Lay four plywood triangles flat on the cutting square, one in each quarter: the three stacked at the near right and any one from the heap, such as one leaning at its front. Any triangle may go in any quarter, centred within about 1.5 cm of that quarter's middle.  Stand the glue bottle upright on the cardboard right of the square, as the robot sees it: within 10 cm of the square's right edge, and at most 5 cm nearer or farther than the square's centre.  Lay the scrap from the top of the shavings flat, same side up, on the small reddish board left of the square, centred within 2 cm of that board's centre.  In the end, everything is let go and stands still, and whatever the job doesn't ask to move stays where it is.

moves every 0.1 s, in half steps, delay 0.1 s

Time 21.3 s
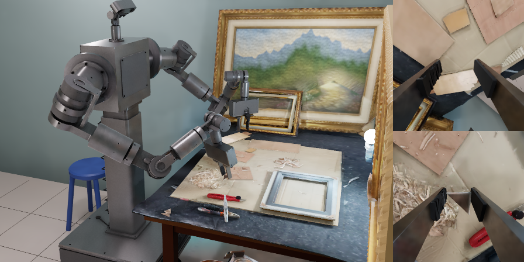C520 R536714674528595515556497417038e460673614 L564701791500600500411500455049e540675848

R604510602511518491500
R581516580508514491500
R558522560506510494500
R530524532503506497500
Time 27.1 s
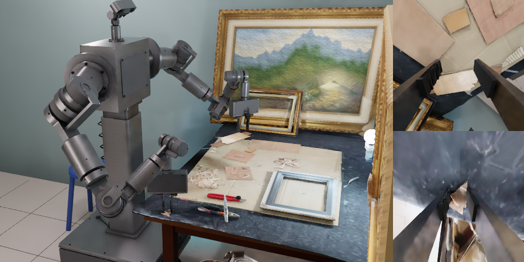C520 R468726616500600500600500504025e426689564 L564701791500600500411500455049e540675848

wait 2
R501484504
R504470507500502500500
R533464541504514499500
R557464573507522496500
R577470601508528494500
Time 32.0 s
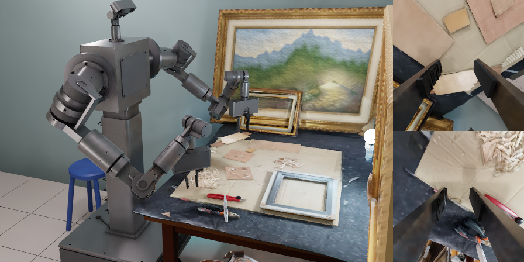C520 R490714641504599510593493536036e446683582 L564701791500600500411500455049e540675848

R427512395490446501500
R430518397489448500500
R431522399489450500500
R444524417492460500500
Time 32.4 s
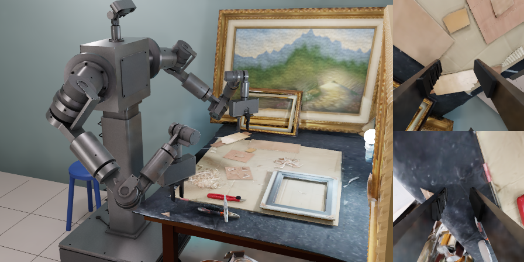C520 R474717620500600503571497571036e436683563 L564701791500600500411500455049e540675848

R457528435494470500500
R476526465496484501500
R490524487
R497514497
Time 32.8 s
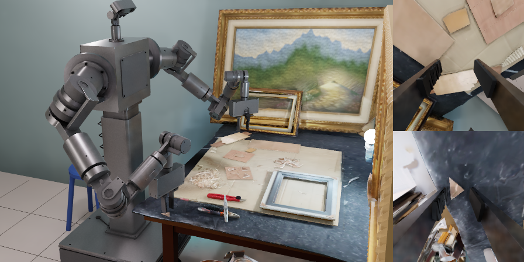C520 R469722612500600500561500579036e429682553 L564701791500600500411500455049e540675848

R499504499
hold
hold
R501506499500498500500
R501512499
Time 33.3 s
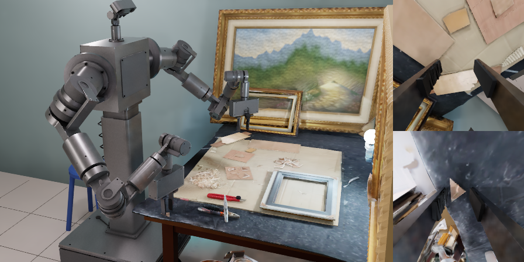C520 R469723611500600500561500579036e427682553 L564701791500600500411500455049e540675848

R499512499
R499512499
R500506500
hold
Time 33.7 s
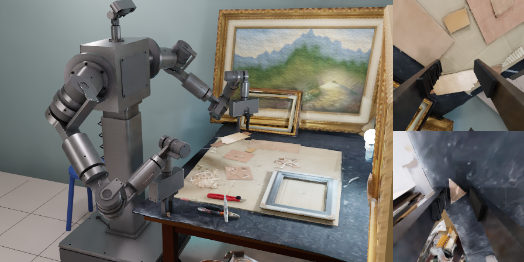C520 R469726611500600500560500580035e426683552 L564701791500600500411500455049e540675848

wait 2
R500502500
hold
R500502500500500500495
R500502500500500500495
R500500500500500500491
R500500500500500500491
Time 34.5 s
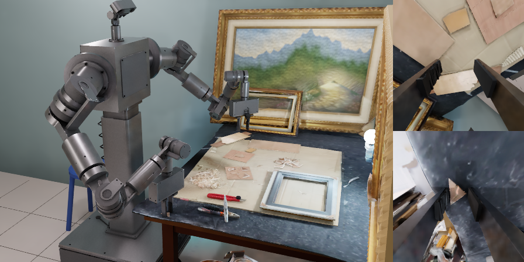C520 R469726611499600500560500580029e426683552 L564701791500600500411500455049e540675848

R500500500500500500491
R500500500500500500491
R500500500500500500495
R500500500500500500495
